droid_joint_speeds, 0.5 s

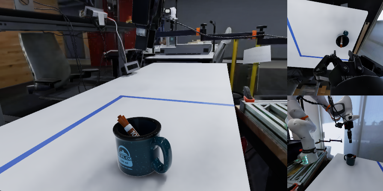R joints 2 -28 7 -160 -1 142 20, 402 49 261, 18 -4 -98, 17 98 -1, 57. Camera 367 440 273, 10 -95 -29, -99 -10 -4

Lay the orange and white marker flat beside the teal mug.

[-0.32, 0.26, 0.43, -0.14, -0.30, 0.61, 0.58, 0.61]
